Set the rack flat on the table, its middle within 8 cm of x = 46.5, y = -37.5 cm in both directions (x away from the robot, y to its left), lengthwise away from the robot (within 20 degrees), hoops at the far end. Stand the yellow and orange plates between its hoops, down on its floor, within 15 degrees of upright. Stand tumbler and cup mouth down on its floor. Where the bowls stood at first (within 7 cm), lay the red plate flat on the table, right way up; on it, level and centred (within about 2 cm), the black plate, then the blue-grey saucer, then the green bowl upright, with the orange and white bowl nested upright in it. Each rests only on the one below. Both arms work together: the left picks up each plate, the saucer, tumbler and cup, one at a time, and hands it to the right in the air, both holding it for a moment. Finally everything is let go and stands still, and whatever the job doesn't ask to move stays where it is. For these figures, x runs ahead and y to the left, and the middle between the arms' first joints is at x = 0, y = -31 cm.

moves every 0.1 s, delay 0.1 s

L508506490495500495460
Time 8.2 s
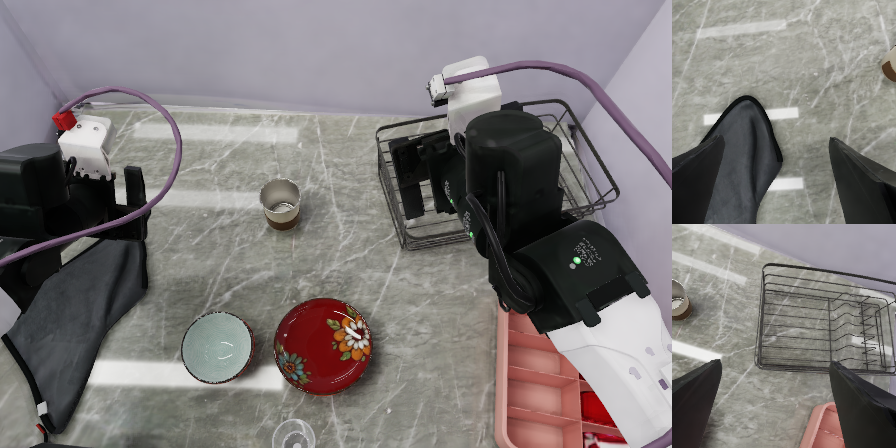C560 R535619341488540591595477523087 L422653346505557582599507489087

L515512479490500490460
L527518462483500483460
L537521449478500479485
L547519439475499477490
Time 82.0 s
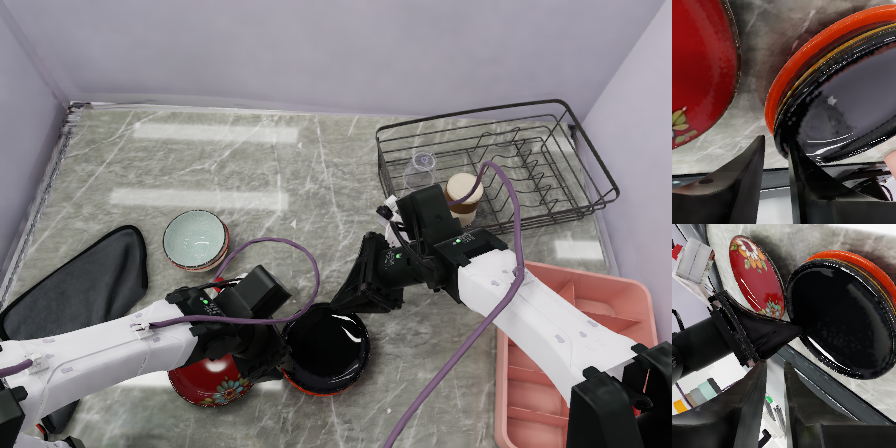C560 R504675315429569511568572489016 L482699296528595513585470544016

L498500498499500500492
L498500498499500500492
L498500498499500500492
L498500498
L498500498
L498500498
L499500498
L499500498
L499500498
R496491508501507504529 L498498497
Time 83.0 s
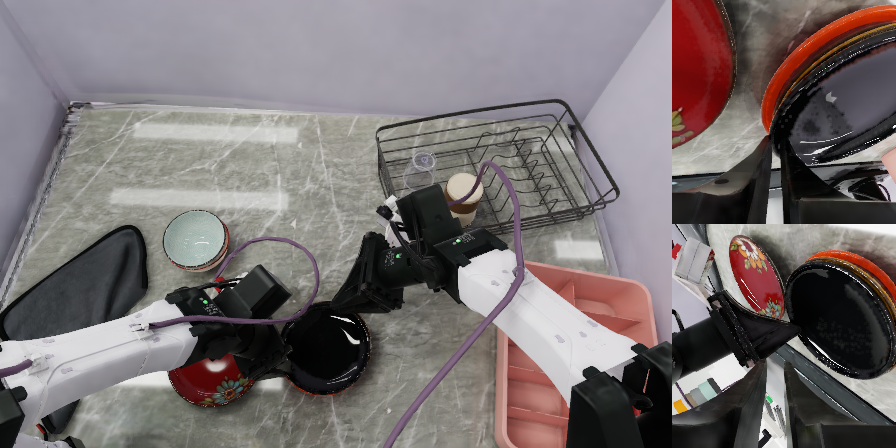C560 R504675315429569511568572489016 L483699296528595513584469544010

R492483515502514508529 L497495497
R491474518504520513521 L504488502504501493492
R491462520507523517500 L511481507509501485492
R495464514509519514500 L514476509513502478492
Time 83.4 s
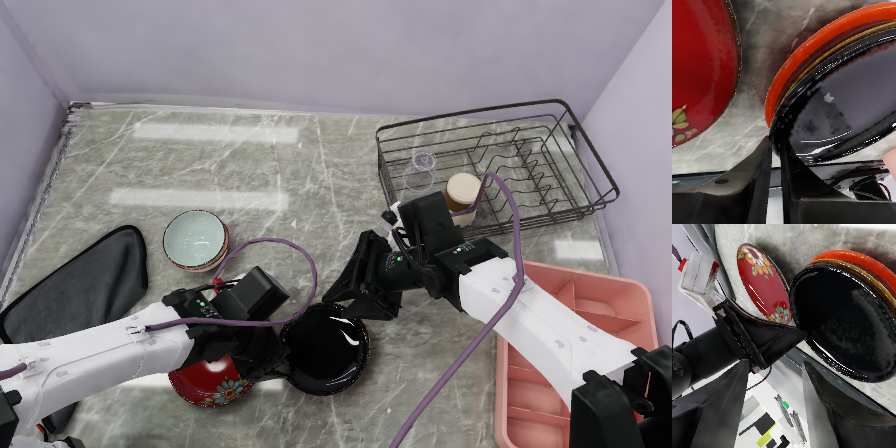C560 R503675315427566515563575479044 L482699296529595514584468544010

R498471508509513510500 L516473511516502473492
R499481507508508505500 L517468513518502469492
R500488508506505503500 L519464514520502467493
R499490510506504502500 L513462511516502472494
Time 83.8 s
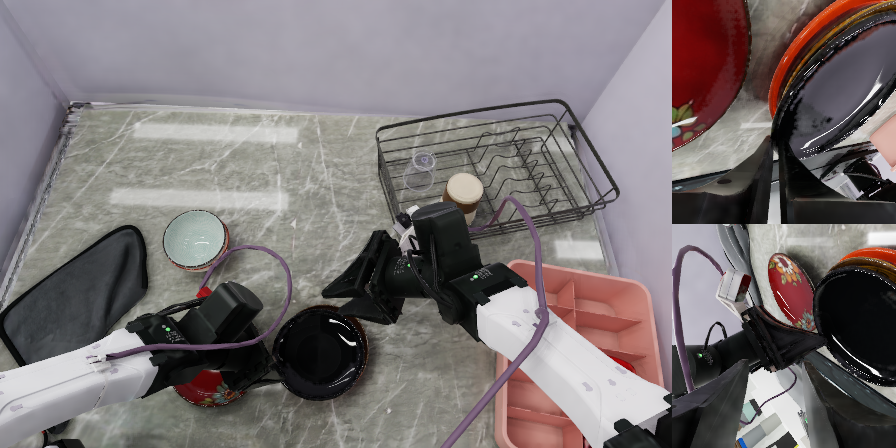C560 R503670315424559526554580474044 L480697294544587521577451541007

R500490510507503501500 L507462508512501477494
R499490509507503501500 L498460520512495482495
R500491508507502501500 L489461532513489485495
R500491507506502501500 L477464544510480491496
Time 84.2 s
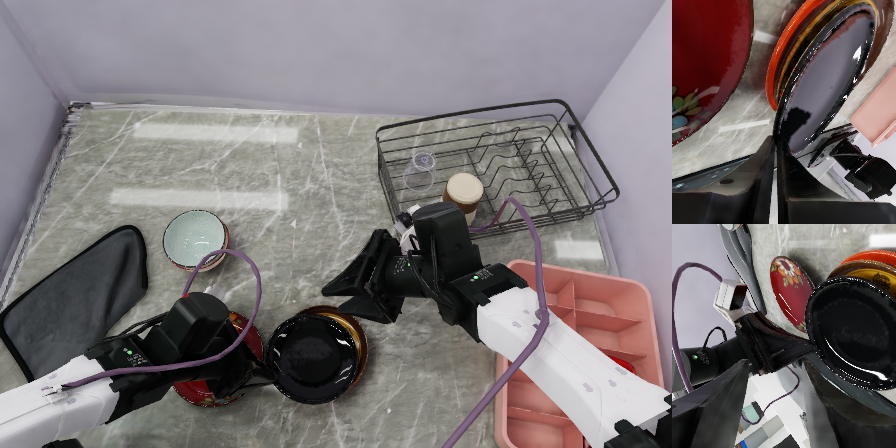C560 R503669316424559528553581475044 L476692294555578529567438541006

R500493505505501501500 L469467549506474495496
R500496503 L473461547504474497496
L481452545505476498496
L496443542509483495496
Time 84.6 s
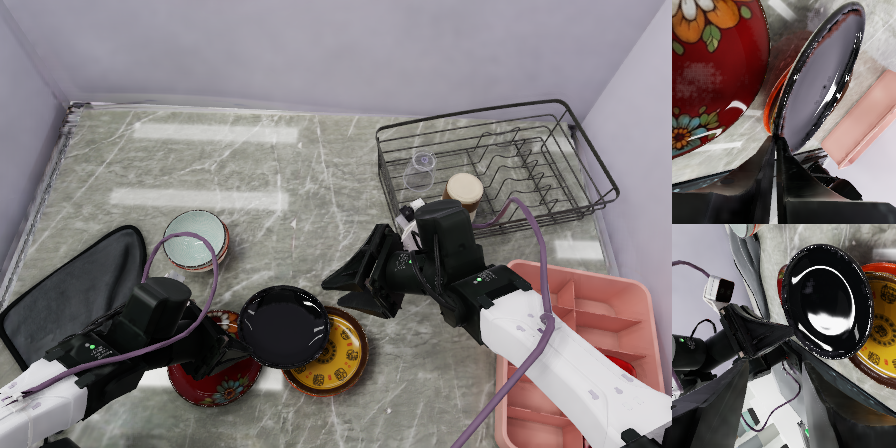C560 R503667317424557531552582478044 L467688302547579540557438554005

L507438539514490492496
L510448532514494491496
L509458527512496492496
L508466523511497493496
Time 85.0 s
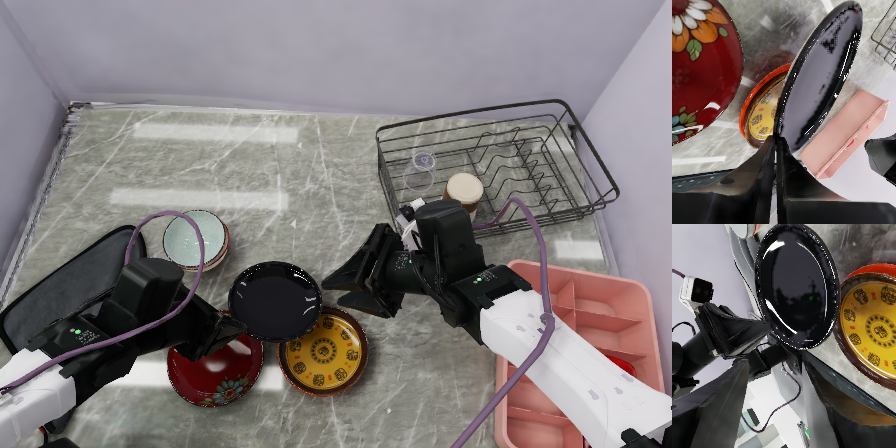C560 R503667318424557531552582478044 L466680308544578546553437557005

L507467522511497493496
L508466523511497493496
L508466524512497493496
L508468522511498493496
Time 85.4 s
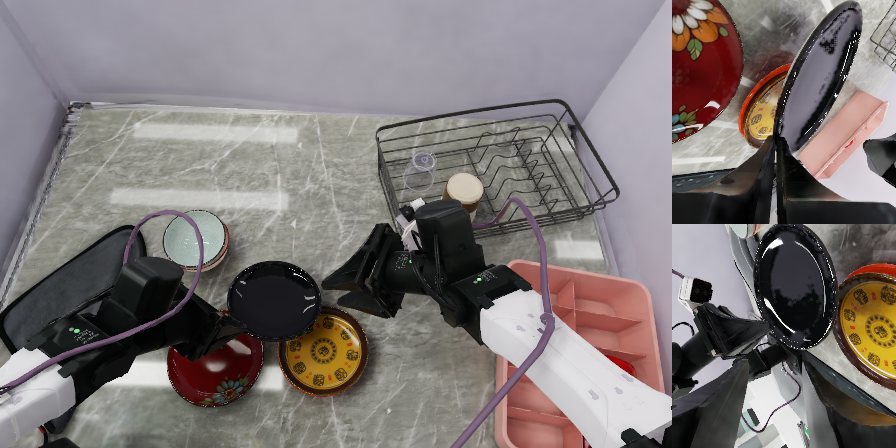C560 R503667318424557531552582478044 L466678309544577547551436557005

L507476517509498494496
L505485511507499496496
L504492506504500497496
L503496504503500498496
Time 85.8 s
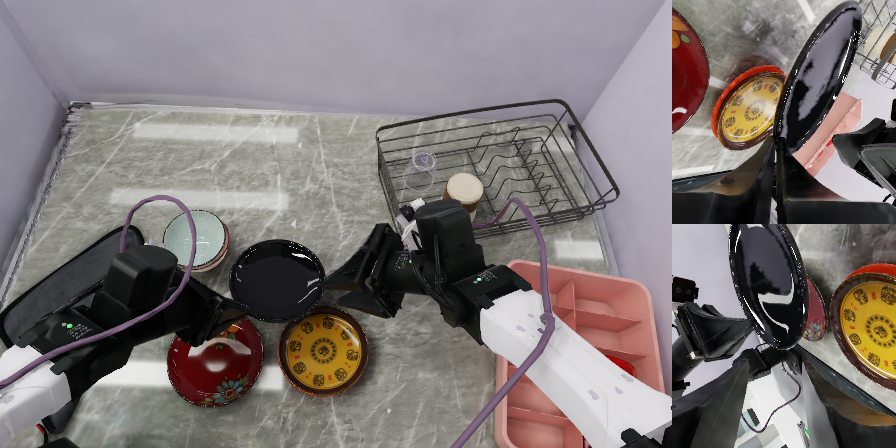C560 R503667318424557531552582478044 L467673313546571553547430554005

L502498502
hold
hold
L499502498
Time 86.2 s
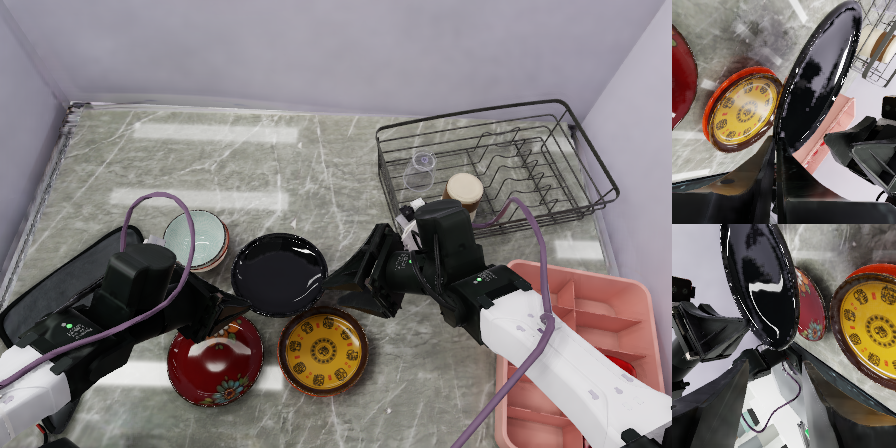C560 R503667318424557531552582478044 L468672314547570554546428552005

L499503498
L499503498
L499503498
L499504498
L499503498
L499503498
R496501502499500502500 L499503498
R492502504499500505500 L499503498
R489509506498501505500 L499503498
R488514508497502505500 L499503498
R486514509498502504500 L500503498
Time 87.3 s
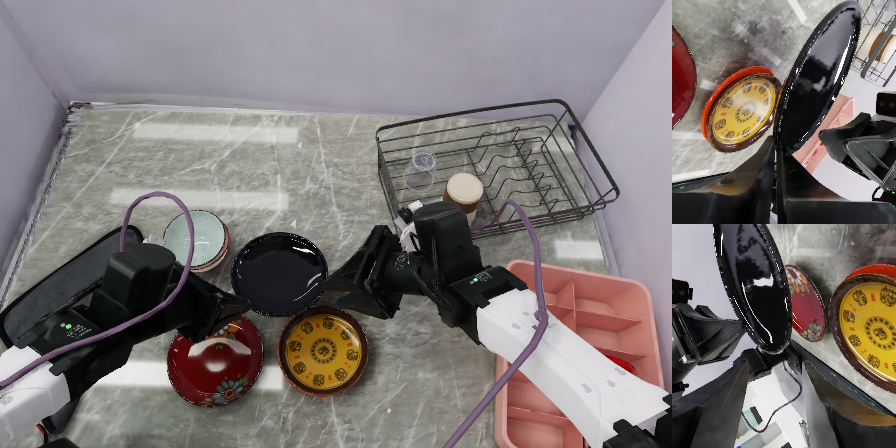C560 R502670318423556530551583476044 L468672314547569554546428552005

R483511508499501503500 L500503498
R483506505 L500502499
R485504503500500502500 L500502499
R490501504
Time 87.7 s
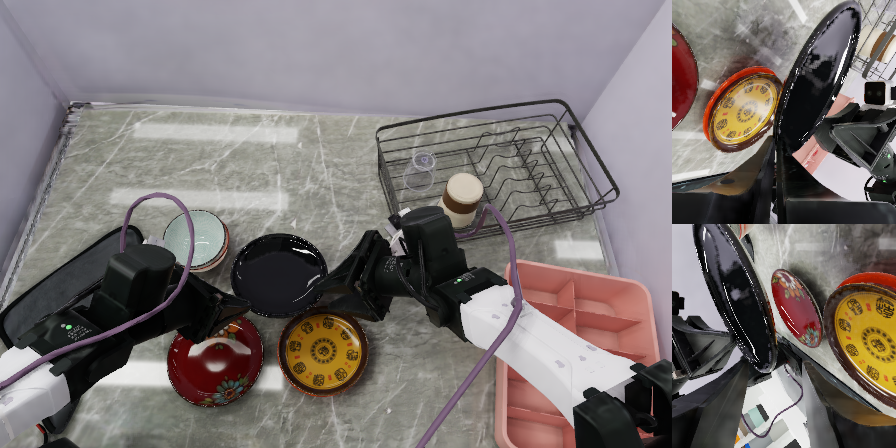C560 R498675318422557528550582473044 L468672314547570554546428552005

R493500504
R495498505
R495498505
R495498504
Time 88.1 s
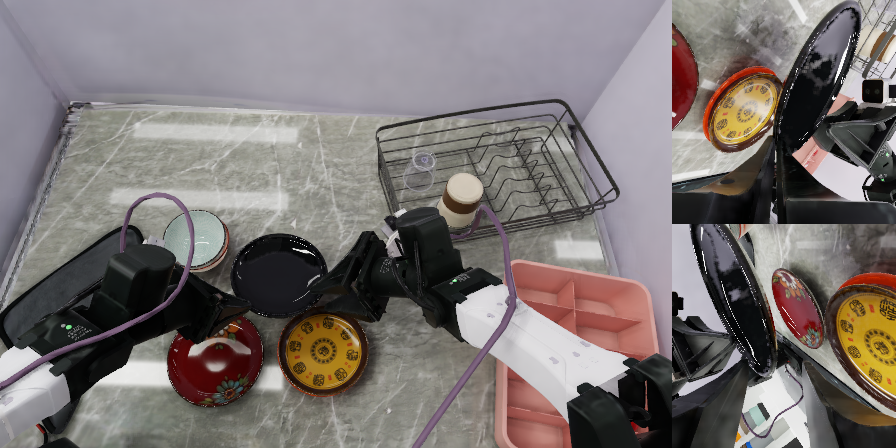C560 R498675319422556527550582473044 L468672314547570554546428552005

R495498504
R496498504
R498499504
R499499503
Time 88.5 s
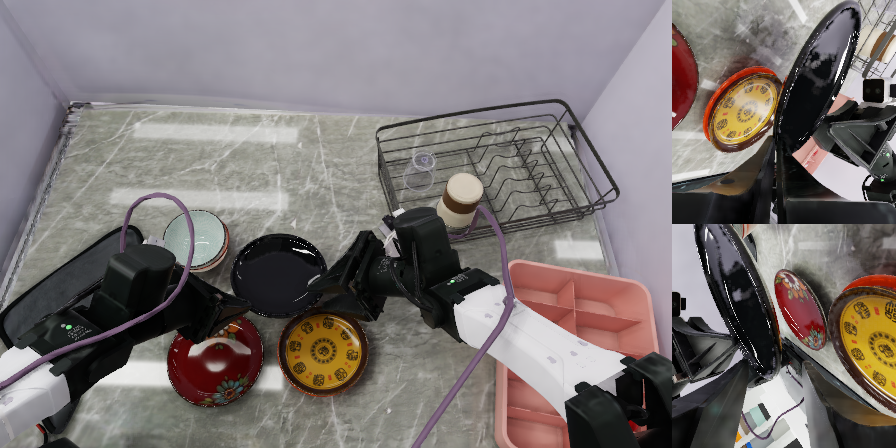C560 R497675319422556528549583473044 L468672314547570554546428552005

R500499502
hold
hold
R500499500501499500460
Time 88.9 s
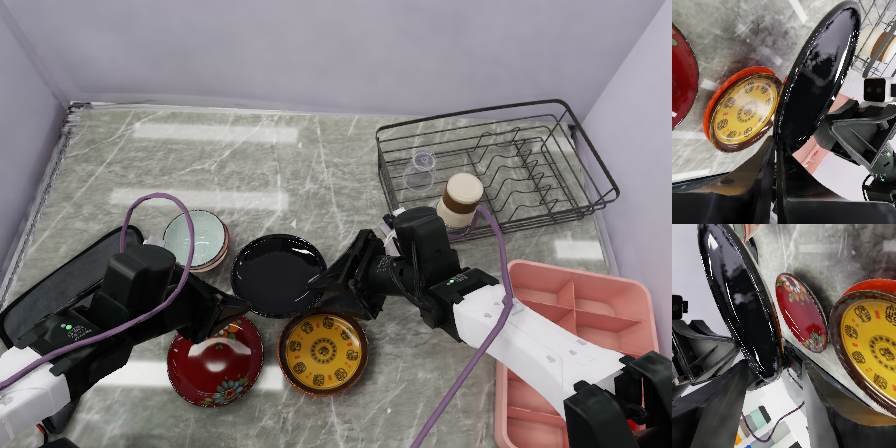C560 R497675320422556529549583473044 L468672314547570554546428552005

R500499500501499500460
R500499500501499500469
R499497499501499501495
R499497499501499501496
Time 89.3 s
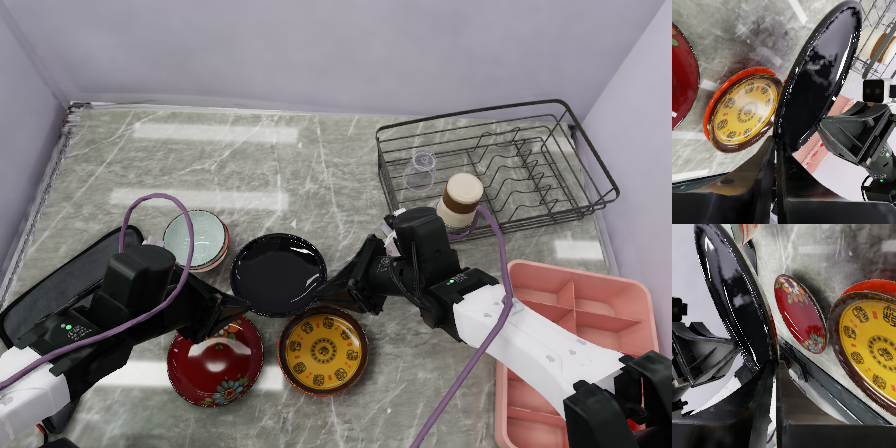C560 R497675320423556530549582472006 L468672314547570554546428553005

R499497499
R499497499
R499498499
R499498499
R499498499
R499498499
R499498499
R499498499
R499498499
R499498500
R499498500
R499498500
R499498499
R499498500
R499498499 L500500500500501501524
L500500500500501501524
L500500500500500500521
hold
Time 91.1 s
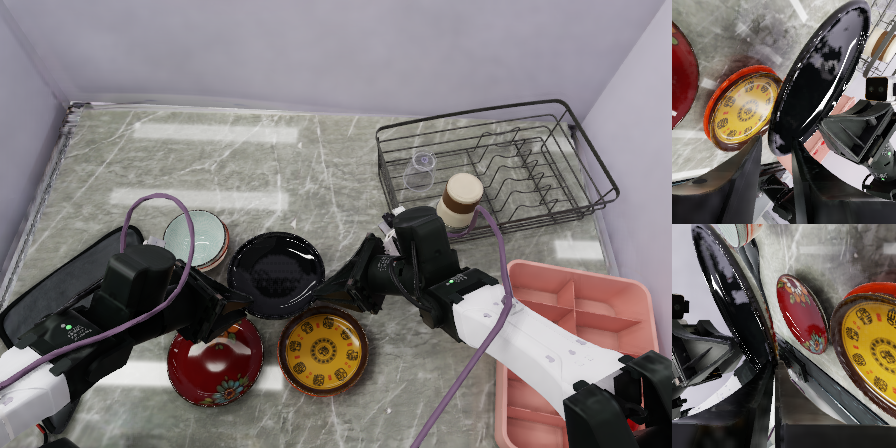C560 R496675320422555529549584475005 L468672314547570554546428552028

R502501501
R502501501
R502501501
R502501501
R502501501
R502501501 L495501494498500502500
R502501501 L492500489496500503500
R499505494499494497497 L489495484496500503500
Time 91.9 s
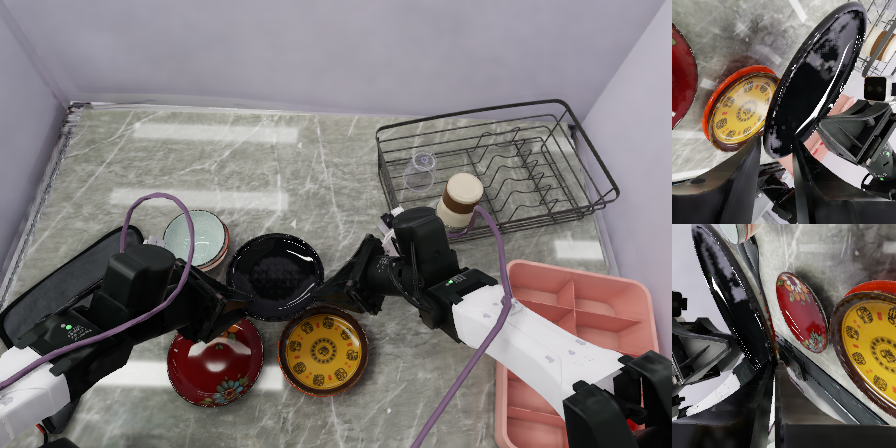C560 R496675319422555529549584475005 L468672313547570554546428552028

R495510487499487495497 L486488481497501502500
R486515480500476494497 L488481486500500500500
R477517476502467494497 L491477493503500499500
R467518474503460496497 L494484497
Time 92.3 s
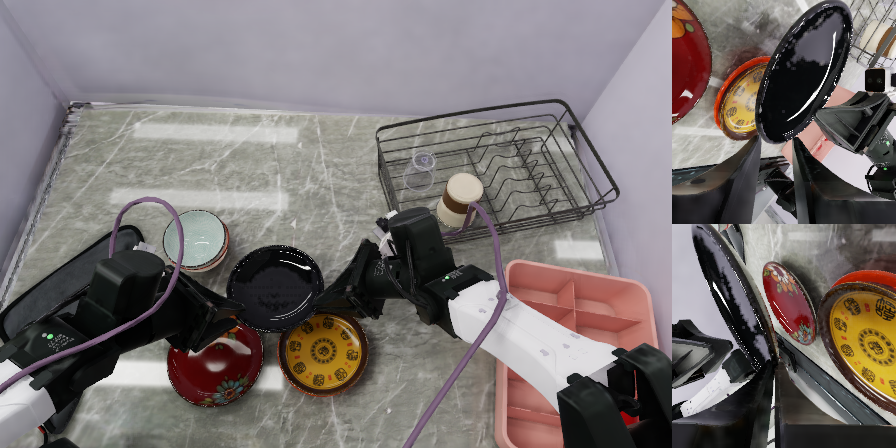C560 R494679316422560517557580480005 L465669309547571553547429553028

R463519471503456498497 L496491498
R461520471502454501497 L496495498
R461522472500453503497 L497495498
R462522475499457505497 L497495498
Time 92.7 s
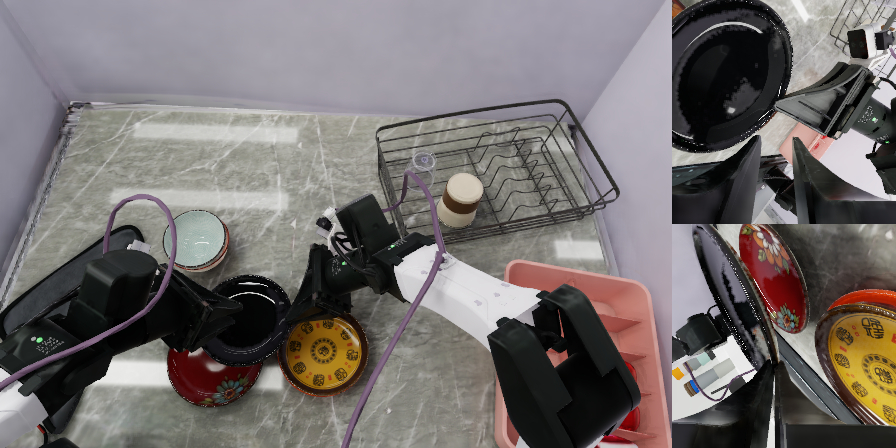C560 R481686312423562487562578506005 L465668309547570554547429552028

R464521478497461506497 L497495498
R469517484497472506497 L498495499
R473512491497480505497 L499495500
R485505492496488504497 L500497500
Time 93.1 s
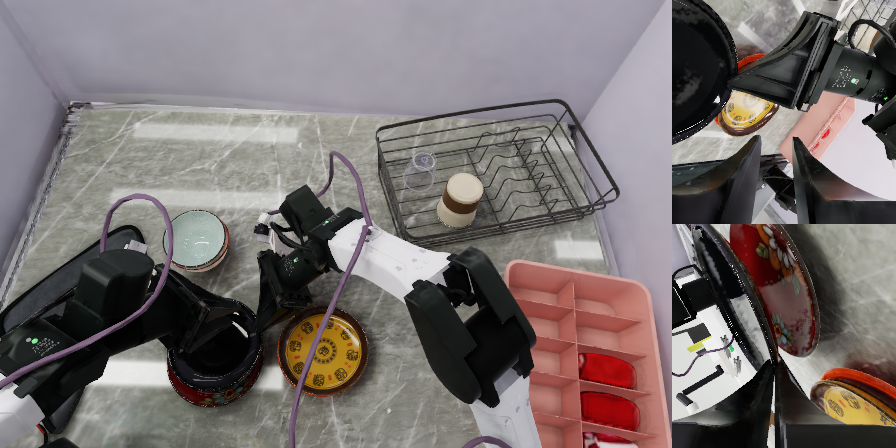C560 R470693312427560468555580524005 L464667309547570554547429552028

R493499492496492503497
R499496490495495502497
R500495489495496502497
R499495490495496502497
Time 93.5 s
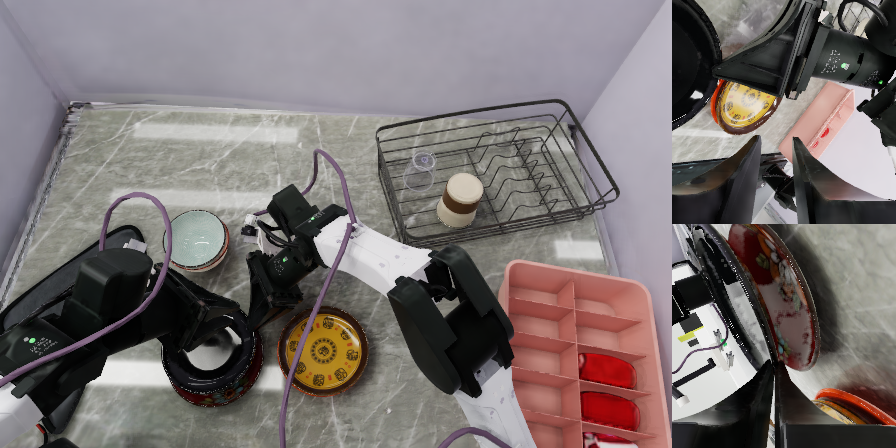C560 R467694312428560465553580528005 L464666309547570554547429552028

R499495490495496502497
R499496491495496502497
R499497493496497501497
R499500496497498500497
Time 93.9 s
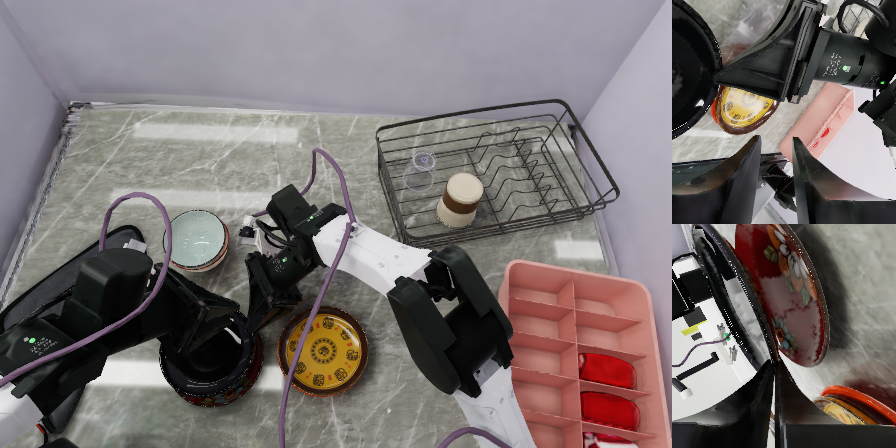C560 R467693311428557461550582527005 L464666309547570554547429552028

R501502497
R501502500
hold
hold
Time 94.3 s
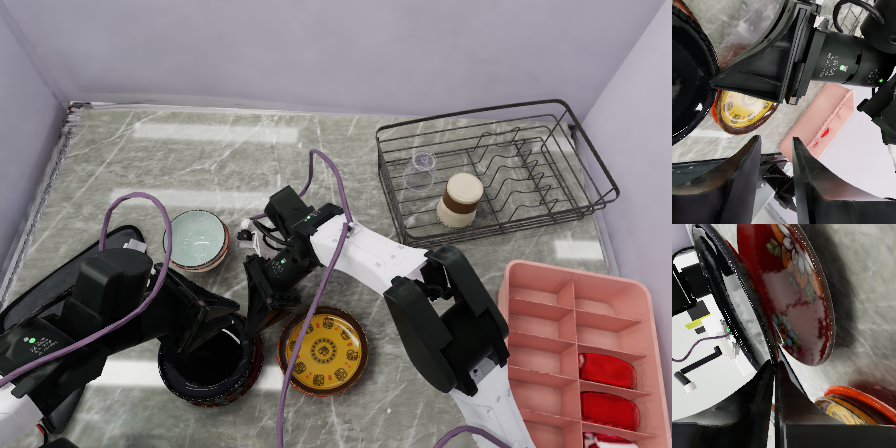C560 R467693310429557459550582526005 L464666309547570554547429552028

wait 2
R502508502504502495497
R505515503508503490497
R503517502508502490497
R501518500508502492497
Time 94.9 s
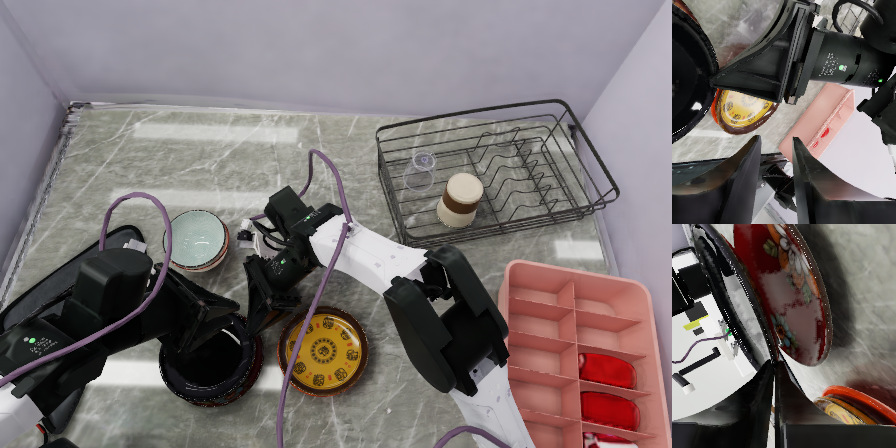C560 R467694310430560460553580528005 L464666309547570554547429552028

R502516499506501494497
R503516498504501494497
R504515499503502494497
R505514500502502495497
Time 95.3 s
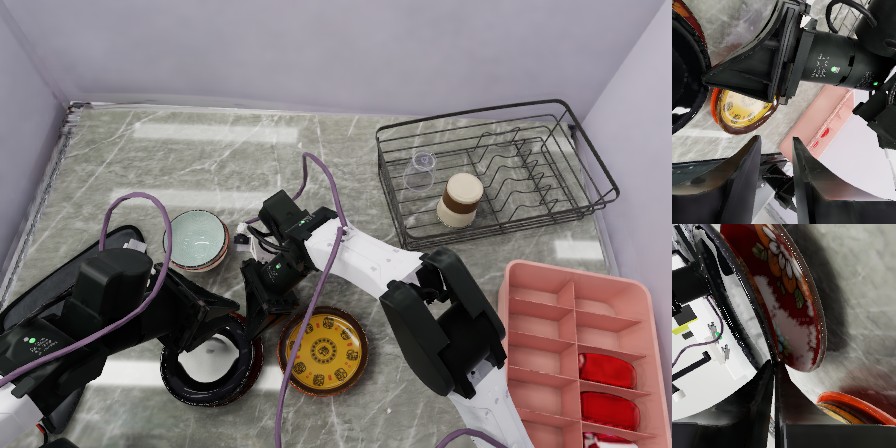C560 R467696309432562461554578530005 L464666309547570554547429552028

R505513500502502495497
R505513500502502495497
R505513500502502495497
R505513500502502495497
R504511500502502496497
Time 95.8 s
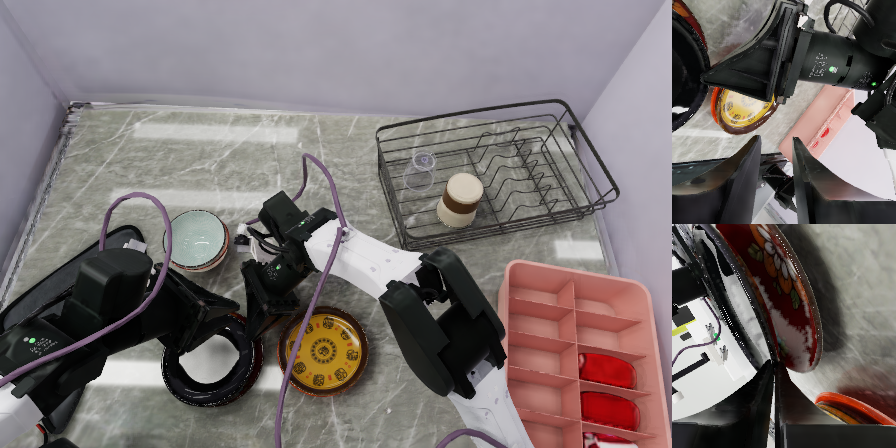C560 R467697309433564462556577530005 L464666309547570554547429552028

R502506501502501498497
R500502502
R499500502
hold
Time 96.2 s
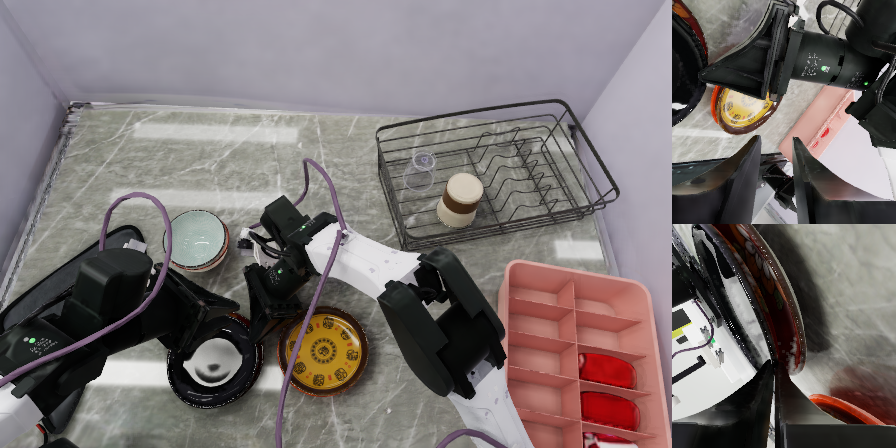C560 R468699309434565463557576530005 L464666309547570554547429552028

hold
hold
R500500500500501499514 L503508495497504504500
R500500500500501499512 L506516490493508508500
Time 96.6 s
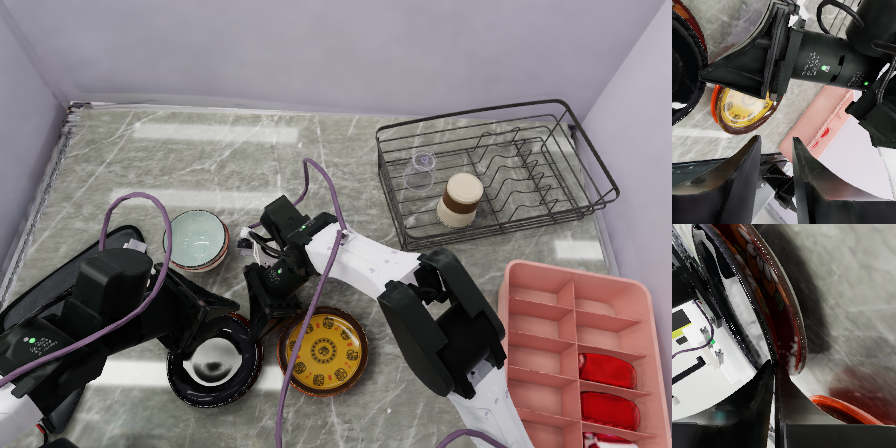C560 R468699309434565463557576530005 L464666309547570554547429552028

R500500500500500499510 L515528484488516515500
L522537478483523521500
R506495499 L528538475482527522500
R511490498498498499500 L527537475482527522500
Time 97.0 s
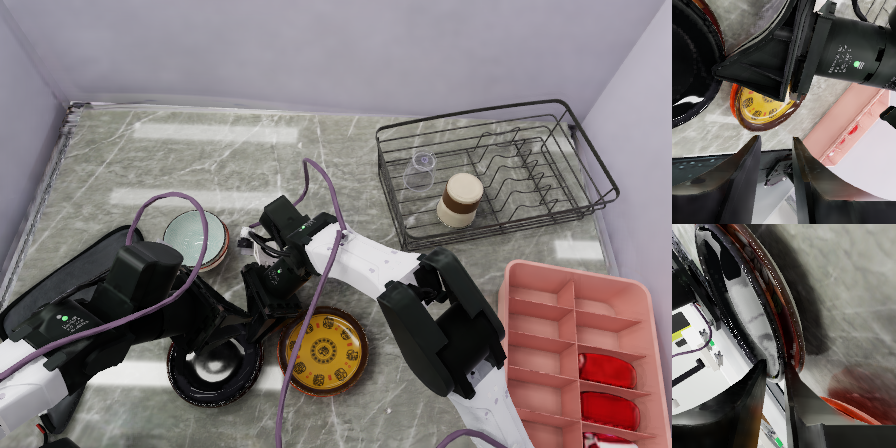C560 R468699309434566464558575530016 L469674306544581540562441552028

R518479499497498498500 L522529481486521517500
R524468501496498497500 L519521486490516512500
R525454512500505499500 L510512489494509508500
R524441524504512501500 L504506491496505505500
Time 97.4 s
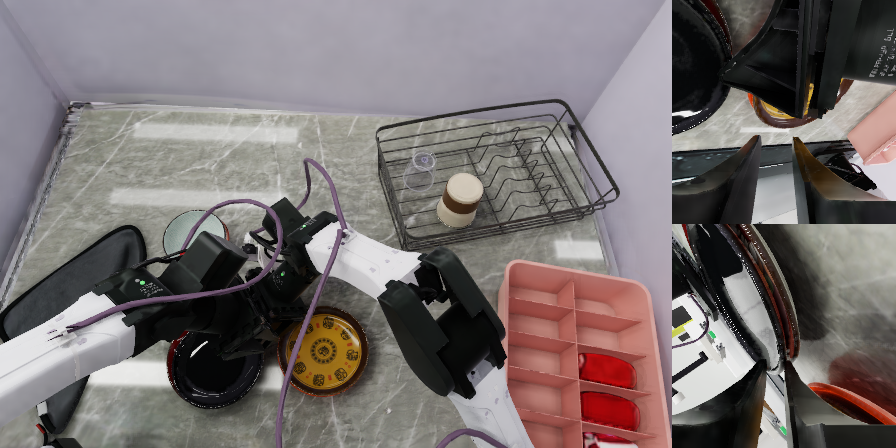C560 R471699307438567460562574527016 L477682303537590521579457543028

R531435530508523502500 L500503491497503504500
R540441529508532499500 L498502493497502503500
R551457521504539497500 L498502493497502503500
R553468520503542497500 L499502493497502503500
